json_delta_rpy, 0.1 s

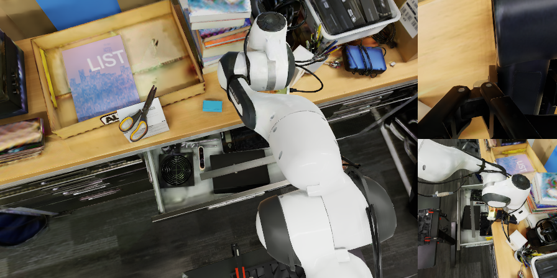R 703 -36 371, -1 0 -100, 29 96 0, 46. Camera 268 210 1340, 29 -6 -95, -23 -97 0

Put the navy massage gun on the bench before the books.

{"arm": {"position": {"x": -0.4, "y": -0.2, "z": 19.3}, "grip": 0.79}}
